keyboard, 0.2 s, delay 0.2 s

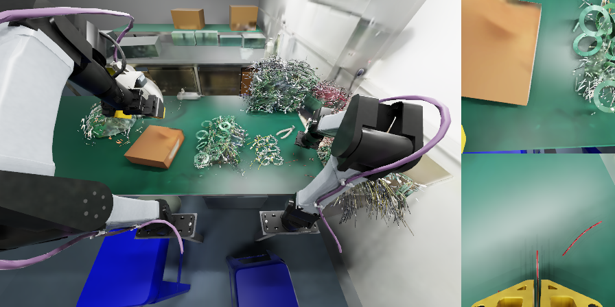R 383 512 452, 22 88 43, 90 -1 -44, 0. L -275 255 348, 2 90 44, 100 -1 -1, 93. Camera 552, 1 80 61, 100 -1 0

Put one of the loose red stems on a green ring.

R> a30 r13 w16 i2 e2 x1
